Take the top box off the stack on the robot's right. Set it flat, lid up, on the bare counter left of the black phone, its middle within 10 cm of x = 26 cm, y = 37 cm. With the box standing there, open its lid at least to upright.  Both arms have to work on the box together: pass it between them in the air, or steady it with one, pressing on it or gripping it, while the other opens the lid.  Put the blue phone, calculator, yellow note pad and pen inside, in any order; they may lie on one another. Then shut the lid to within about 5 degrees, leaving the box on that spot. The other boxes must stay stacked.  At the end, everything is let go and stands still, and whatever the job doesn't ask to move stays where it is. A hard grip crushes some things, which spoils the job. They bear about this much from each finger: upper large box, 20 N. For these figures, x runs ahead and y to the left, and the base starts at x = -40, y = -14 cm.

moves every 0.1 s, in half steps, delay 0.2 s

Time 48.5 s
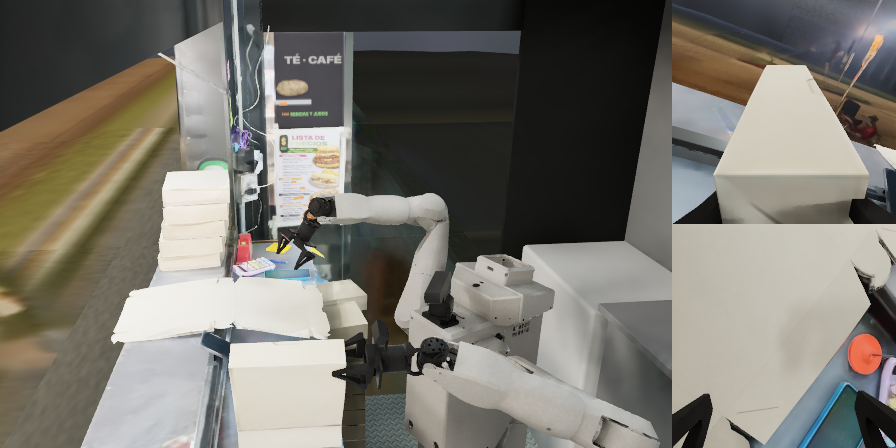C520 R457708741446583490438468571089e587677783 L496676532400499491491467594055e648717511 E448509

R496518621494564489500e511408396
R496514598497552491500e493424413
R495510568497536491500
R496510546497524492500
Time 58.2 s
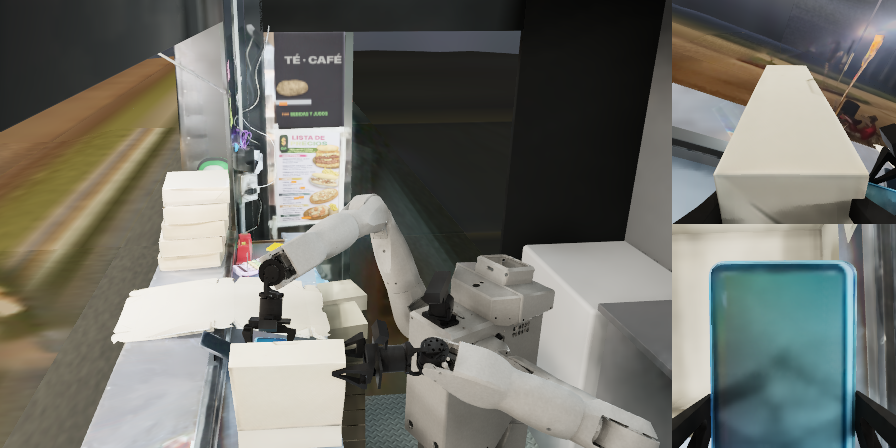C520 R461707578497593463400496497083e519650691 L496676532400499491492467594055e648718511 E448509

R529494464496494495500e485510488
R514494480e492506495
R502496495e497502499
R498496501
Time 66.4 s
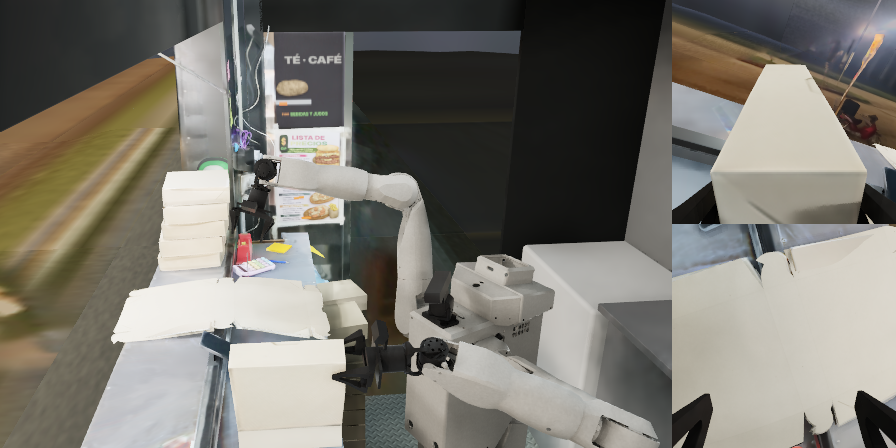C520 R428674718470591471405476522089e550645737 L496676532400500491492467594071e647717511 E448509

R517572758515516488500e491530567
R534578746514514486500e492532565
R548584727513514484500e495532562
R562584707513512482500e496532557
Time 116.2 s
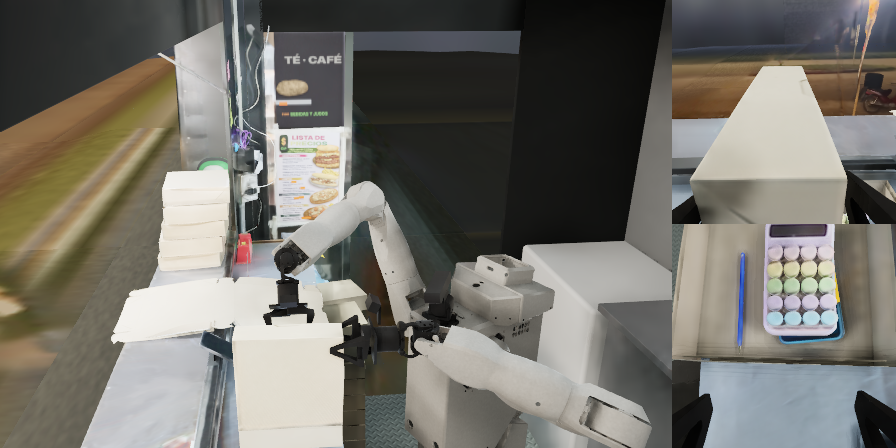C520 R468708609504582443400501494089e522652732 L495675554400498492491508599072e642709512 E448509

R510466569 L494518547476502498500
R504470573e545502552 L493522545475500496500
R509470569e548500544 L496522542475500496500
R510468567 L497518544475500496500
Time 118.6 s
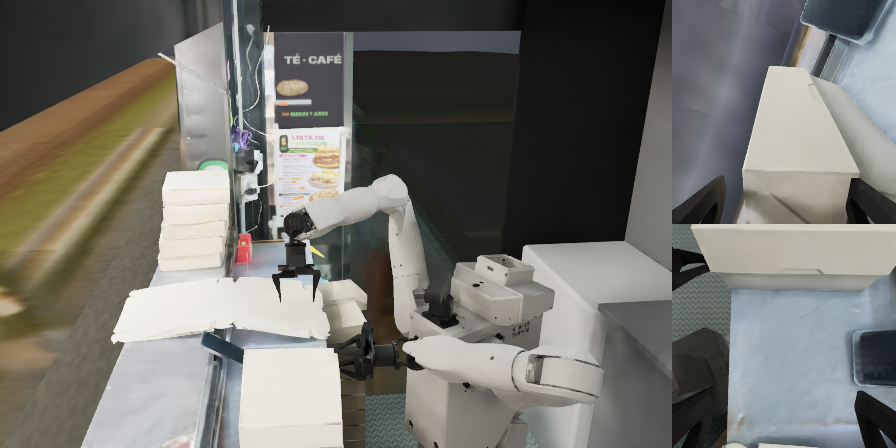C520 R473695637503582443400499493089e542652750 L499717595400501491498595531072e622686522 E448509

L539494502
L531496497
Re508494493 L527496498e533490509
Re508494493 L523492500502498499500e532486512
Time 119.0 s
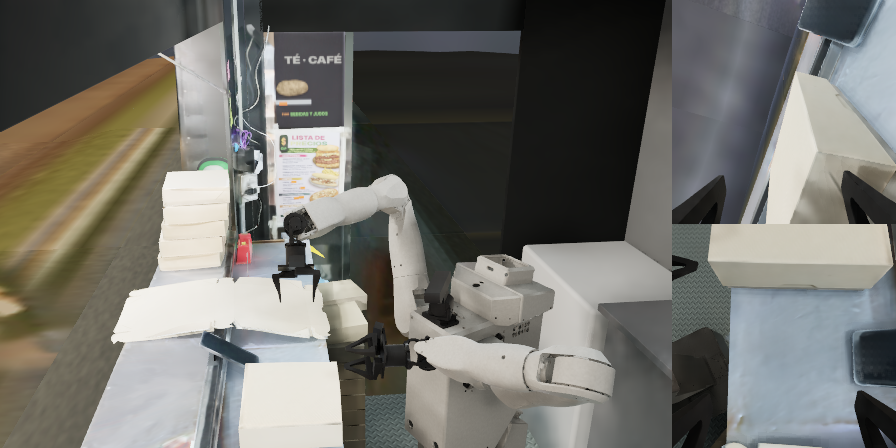C520 R473695637503582443400499493089e542652750 L507716598400499493497595530072e628686522 E448509

L520488503
L517492505501502502500
L516498498
L516498496503500501500e526492507
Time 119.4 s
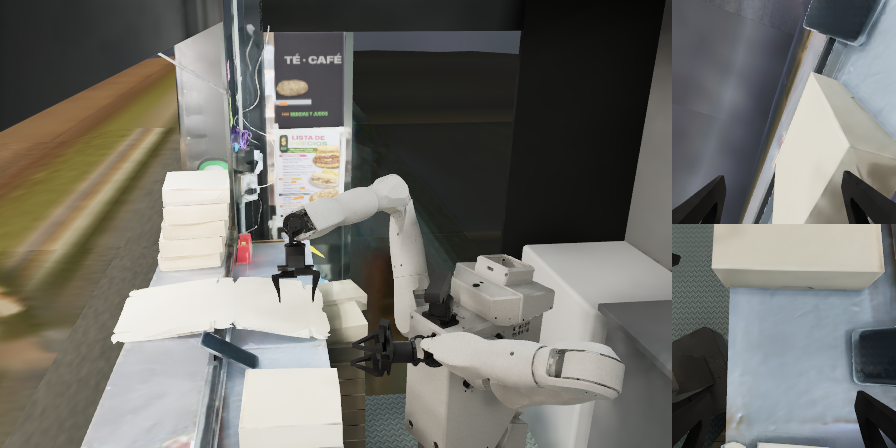C520 R472696638503582443400499493089e543651749 L510713598400498492496595531072e633684523 E448509

L517496500e526486512
L512492504
L506492504
hold
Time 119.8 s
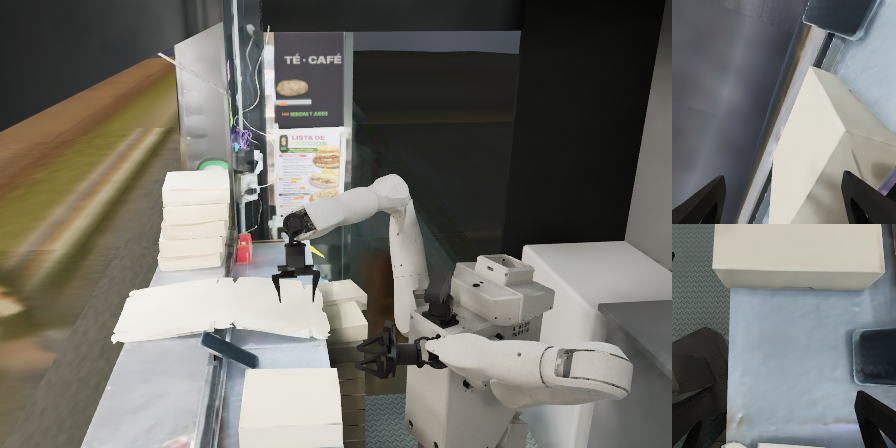C520 R472695638503582443400499493089e543651749 L513713597400498492496595532072e637684524 E448509

hold
hold
hold
hold
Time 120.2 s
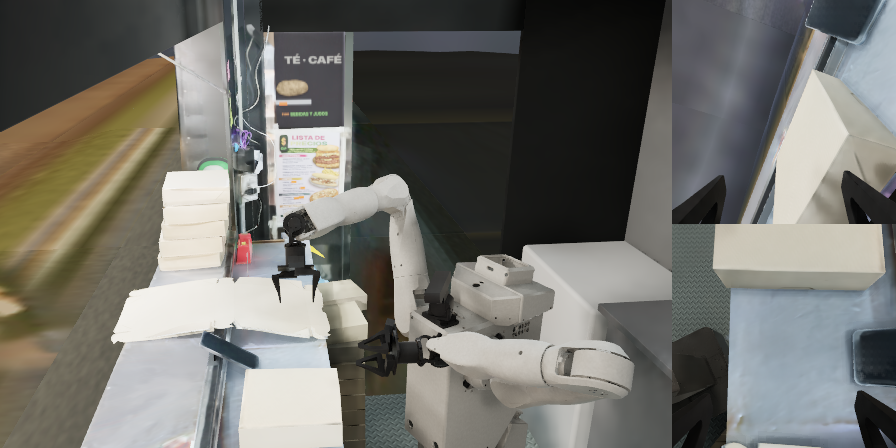C520 R472695637503582443400499493089e543651749 L513713597400498492496595532072e637684524 E448509

hold
hold
hold
hold
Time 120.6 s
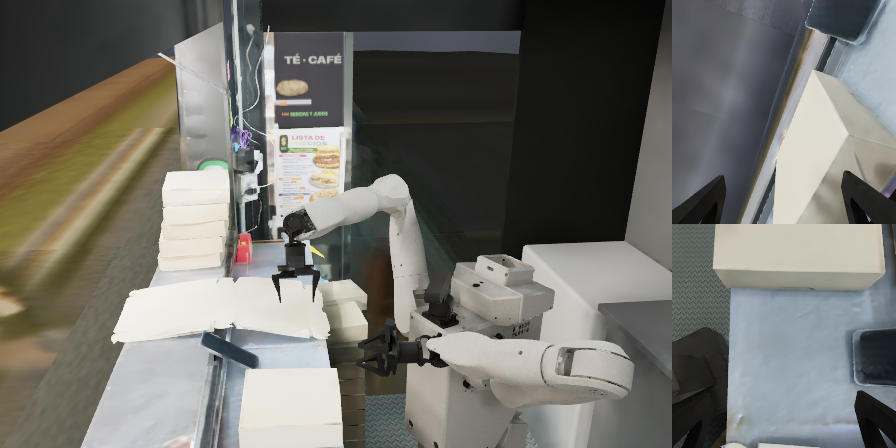C520 R472695637503582443400499493089e543651749 L513713597400498492496595532072e637684524 E448509

hold
hold
hold
hold
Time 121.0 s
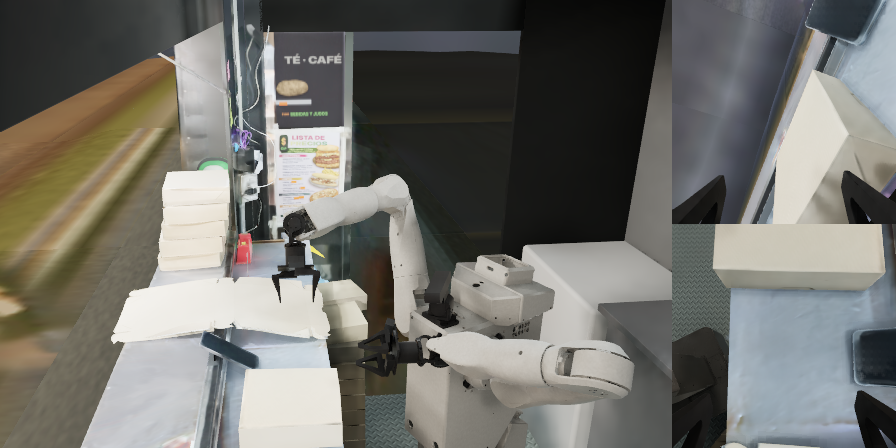C520 R472695637503582443400499493089e543651749 L513713597400498492496595532072e637684524 E448509

done
